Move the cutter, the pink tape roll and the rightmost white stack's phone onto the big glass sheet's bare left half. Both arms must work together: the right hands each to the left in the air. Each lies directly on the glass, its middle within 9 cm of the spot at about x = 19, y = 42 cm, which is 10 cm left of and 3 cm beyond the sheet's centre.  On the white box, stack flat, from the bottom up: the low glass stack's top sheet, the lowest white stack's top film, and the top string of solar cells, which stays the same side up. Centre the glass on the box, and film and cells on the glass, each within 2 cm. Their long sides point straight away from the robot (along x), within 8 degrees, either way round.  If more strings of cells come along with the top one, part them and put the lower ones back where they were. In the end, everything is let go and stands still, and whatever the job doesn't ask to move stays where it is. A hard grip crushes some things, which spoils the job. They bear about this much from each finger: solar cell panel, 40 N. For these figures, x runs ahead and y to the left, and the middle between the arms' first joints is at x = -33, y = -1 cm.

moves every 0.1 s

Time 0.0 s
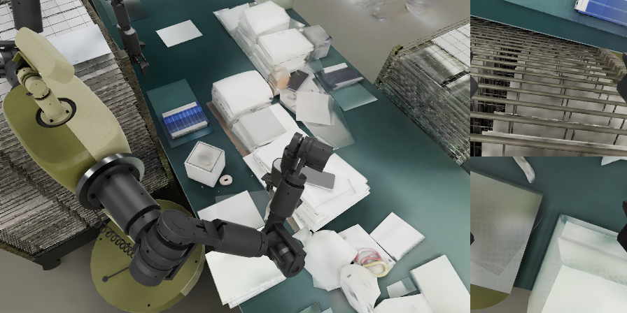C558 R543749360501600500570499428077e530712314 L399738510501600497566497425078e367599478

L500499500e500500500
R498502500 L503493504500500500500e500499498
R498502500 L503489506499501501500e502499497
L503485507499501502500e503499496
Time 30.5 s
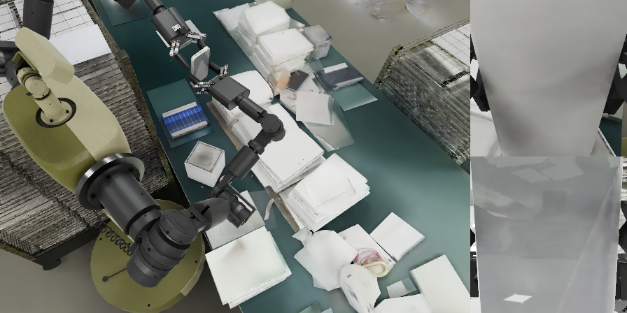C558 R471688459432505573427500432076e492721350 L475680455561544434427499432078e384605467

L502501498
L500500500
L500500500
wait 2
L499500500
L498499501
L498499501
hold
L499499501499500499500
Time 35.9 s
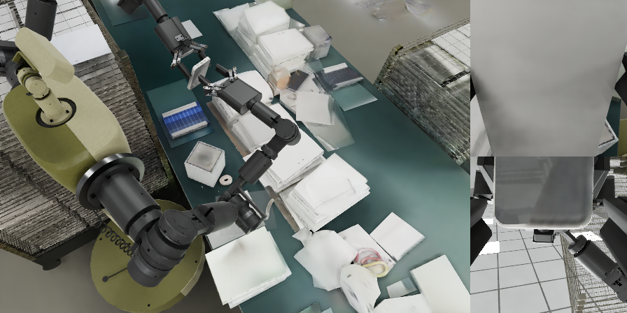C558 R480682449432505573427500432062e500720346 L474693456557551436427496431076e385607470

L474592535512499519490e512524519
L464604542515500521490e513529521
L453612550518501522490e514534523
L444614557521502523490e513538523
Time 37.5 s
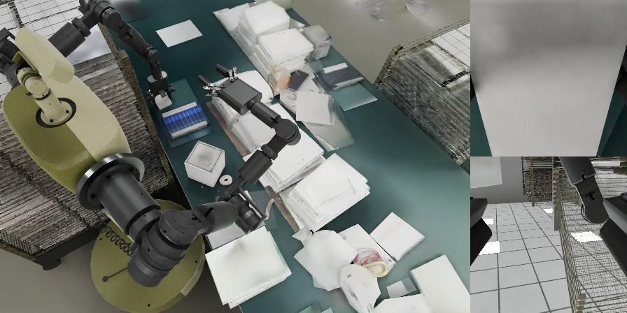C558 R480682449432505573427500432062e500720346 L407810530490598515414498449076e395661493

hold
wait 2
L500502501
L500502501
L500502500
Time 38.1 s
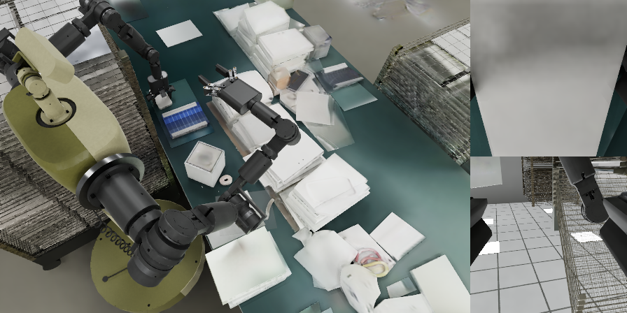C558 R480682449432505573427500432062e500720346 L408810531490598515414499449076e395661493

hold
L500502500
hold
L500500500
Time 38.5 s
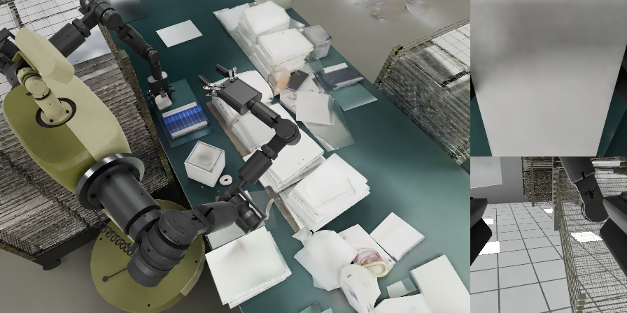C558 R480682449432505573427500432062e500720346 L407811530489598515414498449076e395662493

L500500500
hold
L500499500
hold
L500500500500500500514
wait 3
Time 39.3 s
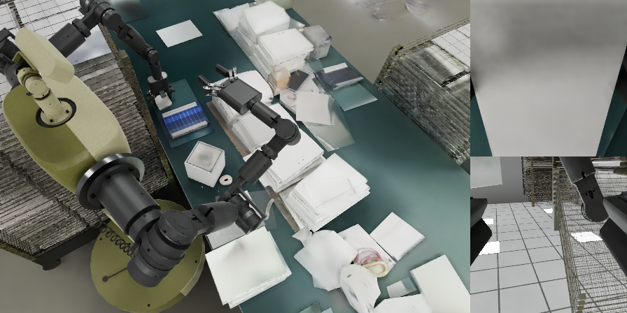C558 R480682449432505573427500432062e500720346 L407811530489598515414498449077e395662493

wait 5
L500501500
L500502500
hold
L500502500
L500502500
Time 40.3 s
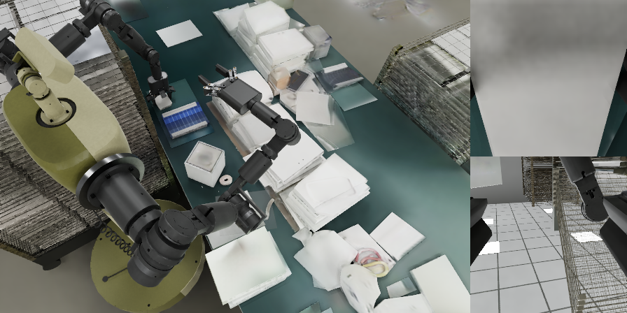C558 R480682449432505573427500432062e500720346 L407811530489598515414498449077e395662493

L500502500
L500502500
L500500500
hold
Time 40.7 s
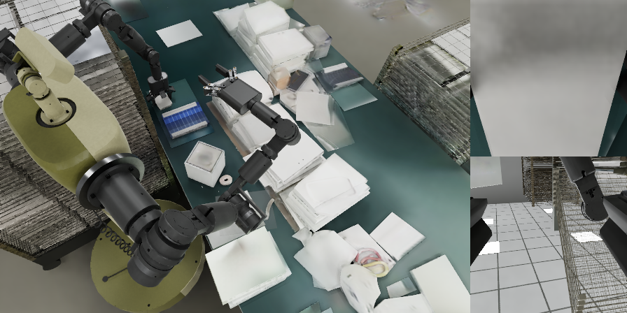C558 R480682449432505573427500432062e500720346 L407811530489598515414498449078e395662493

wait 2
L500494500
L500488500
L501480501
L500477500
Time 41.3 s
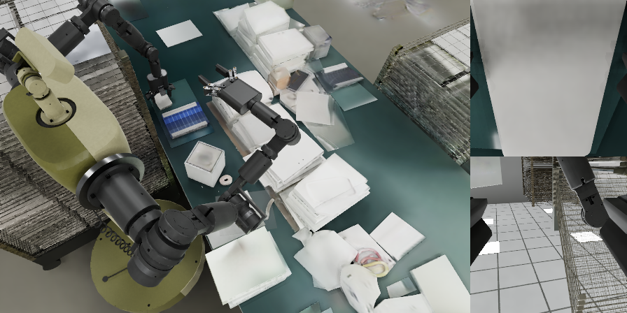C558 R480682449432505573427500432062e500720346 L408807530490598515414499449078e395658493

L500486500
L500496500
hold
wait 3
L501497498499499500500e500498500
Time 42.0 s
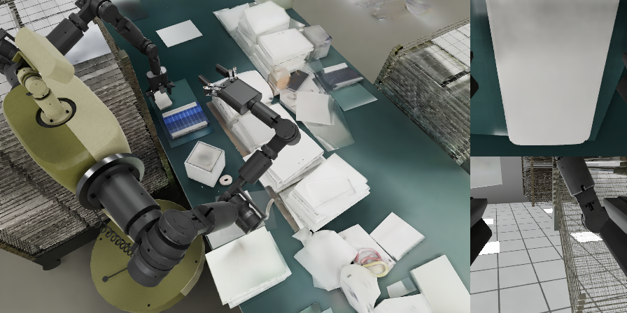C558 R480682449432505573427500432062e500720346 L408803530490598515414499449078e395654493

L503490492497497500500e500492499
L507481482493494499500e500484497
L513472473490491497500e499476495
L521461464487488496500e498469493
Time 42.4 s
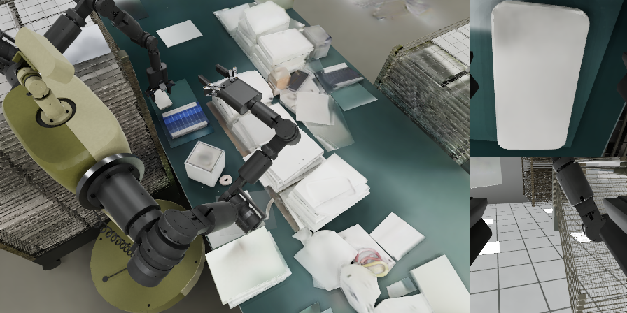C558 R480682449432505573427500432062e500720346 L411794521491600501420494440078e394647492

L530450455483488494500e496465491
L540440447481488490500e494460488
L550428442479488487500e492457486
L557417442478491484500e490459484
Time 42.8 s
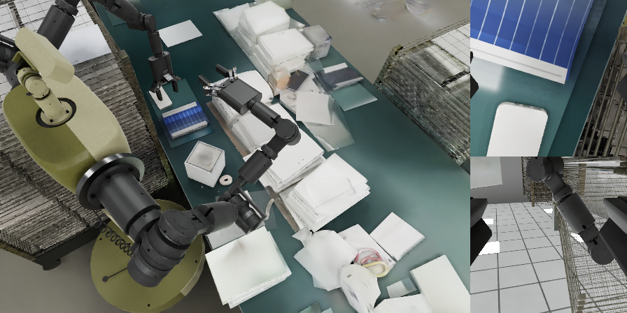C558 R480682449432505573427500432062e500720346 L430766498509595472430486430078e392630487

L563404440477493480500e488458482
L563395443478494478500e486459480
L559388448479496476500e485462479
L551386454481498475500e485466479
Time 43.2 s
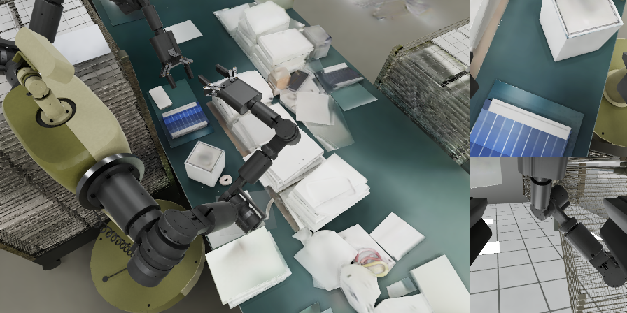C558 R480682449432505573427500432062e500720346 L456722474541573446430487430078e386614479

L541389462484499475500e485470480
L530399469487501477500e486475482
L519416476490501481500e489481485
L512436483493501486500e491486488
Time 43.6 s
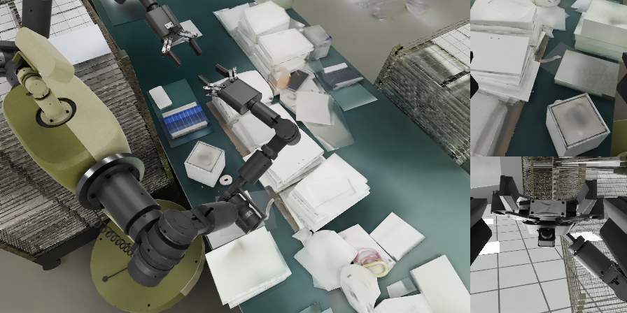C558 R480682449432505573427500432062e500720346 L467682462560547434427497431078e381604472

L506462491496501492500e494492493
L502486497499500497500e498497497
L500498499
hold
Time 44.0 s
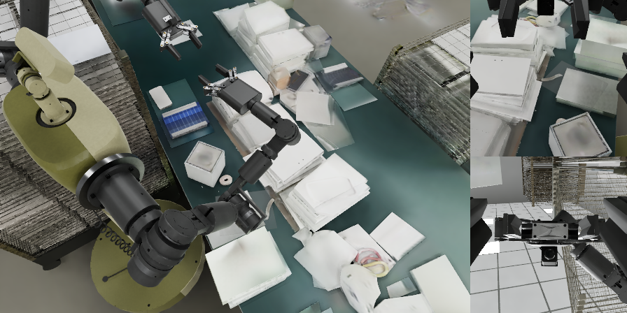C558 R480682449432505573427500432062e500720346 L468676461561542433427499432078e380603470

hold
hold
R496512501499499496500e501500499
R488545502494496485500e506498497
R483587499487492473500e513496494
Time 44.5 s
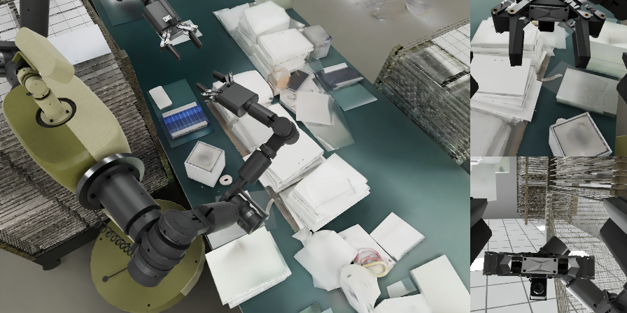C558 R478691449431514571429505430062e501720346 L468676461561542433427499432078e380603470

R489622486482487463500e518494490
R506644464478482457500e522492488
R530646442475479455500e523491486
R552632425474478458500e523490486
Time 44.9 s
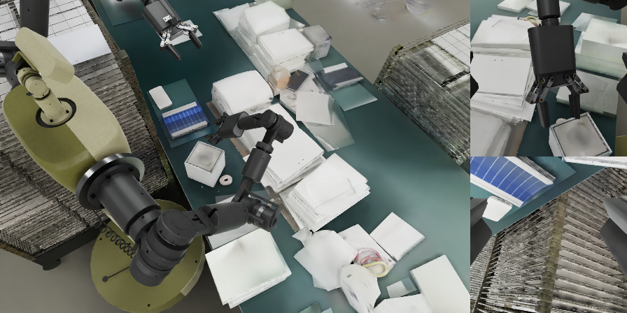C558 R483756431448578534463516408062e510717341 L468676461561542433427499432078e380603470

R564604419475479464500e521491486
R560571429479484473500e516492489
R541537455487490484500e510495493
R517512482495496494500e504498497
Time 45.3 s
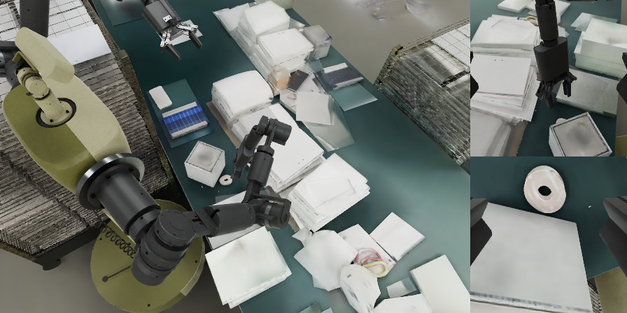C558 R503782407474596504486500401062e516714336 L468676461561542433427499432078e380603470

R503502497
hold
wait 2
R495513502e495504501
R484542507500498500500e484513503
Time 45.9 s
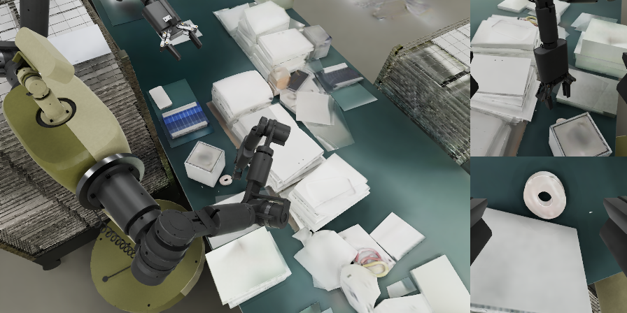C558 R502786408475597504487501401062e515715337 L468676461561542433427499432078e380603470

R475563506500495500500e475518505
R479551502500496500500e480514503
R490522500e491506502
R498504501
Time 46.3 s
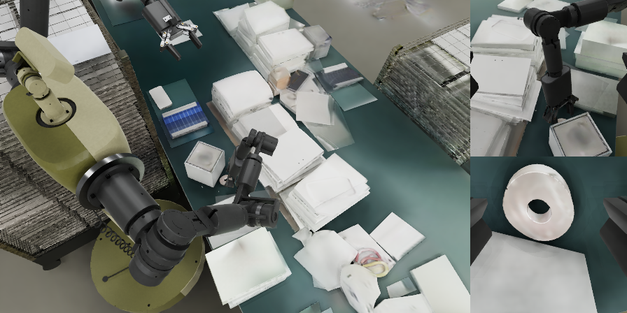C558 R496803408474597502491500400062e508720337 L468676461561542433427499432078e380603470

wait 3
R500501500
R500502500
R499502500
R499502500
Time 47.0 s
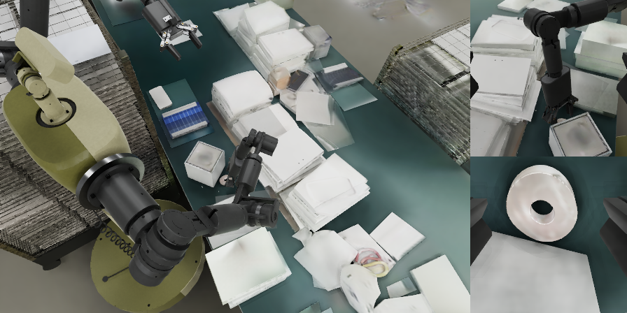C558 R496803409474597503491500400062e508720337 L468676461561542433427499432078e380603470

R500502500
R500502500
R499503500
R499503500
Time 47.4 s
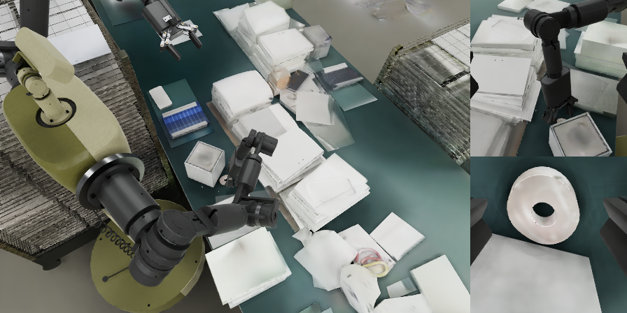C558 R496804409475597503491500400062e508720337 L468676461561542433427499432078e380603470

R500502500
R500502500
R500502500
R500503500
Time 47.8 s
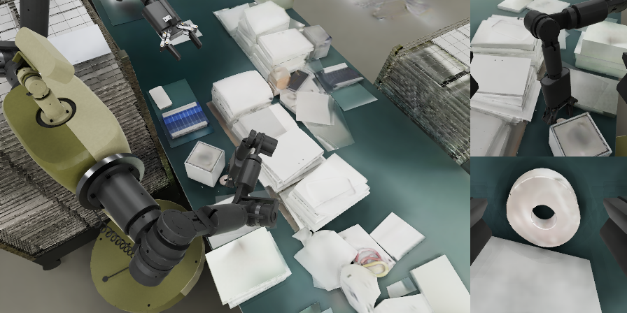C558 R496805409475597503491500400062e508720338 L468676461561542433427499432078e380603470

R499503500
R499502500
R500502500
R500502500
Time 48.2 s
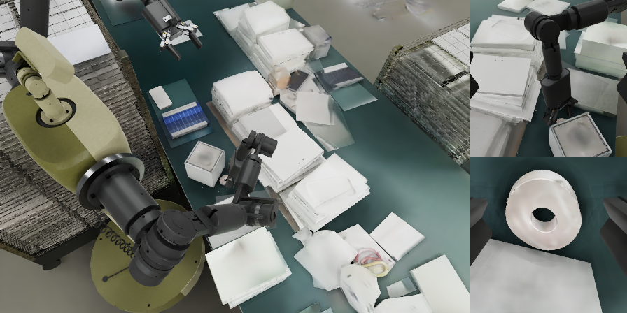C558 R496806409475597503491500400062e507721338 L468676461561542433427499432078e380603470

R499502500
R499503500
R500503500
R500502500
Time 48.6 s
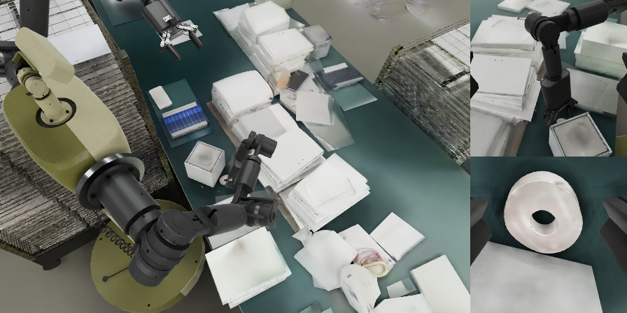C558 R496807409474597503491500400062e507721338 L468676461561542433427499432078e380603470

hold
hold
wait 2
R500500500500500500462
R500500500500500500462
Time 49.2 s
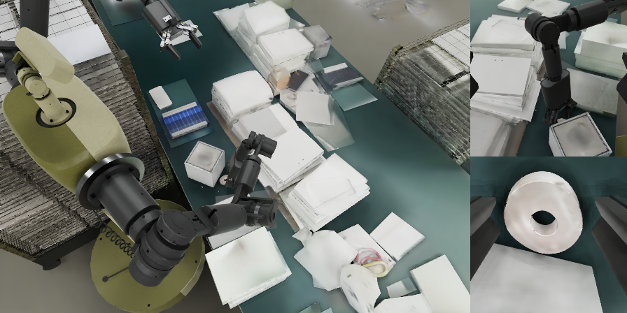C558 R496807409474597503491500400054e507721338 L468676461561542433427499432078e380603470

R500500500500500500471
R500500500500500500490
R500500500500500500494
R500500500500500500494
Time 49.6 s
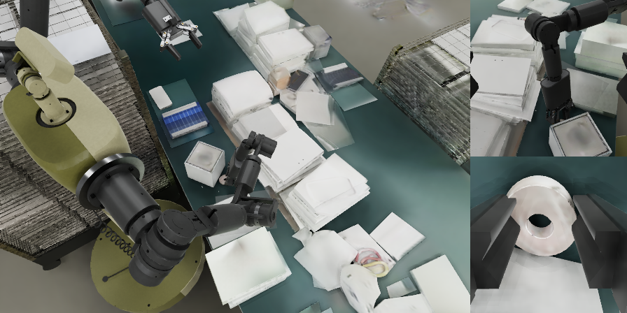C558 R495807409474597503491501400031e507721338 L468676461561542433427499432078e380603470

R500500500500500500494
R502483500500500500504
R504466499
R503453501
R501448500
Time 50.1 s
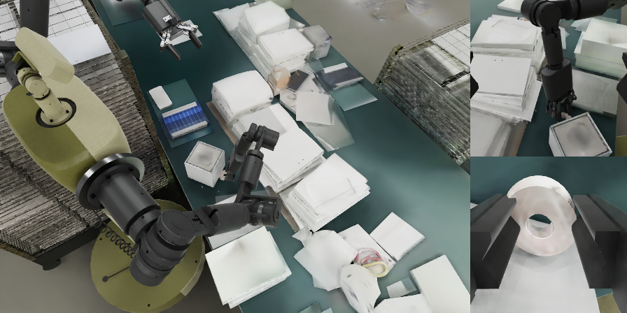C558 R496792409474597503491500400031e511718338 L468676461561542433427499432078e380603470

R501446500
R501445500
R501444500
R501444501
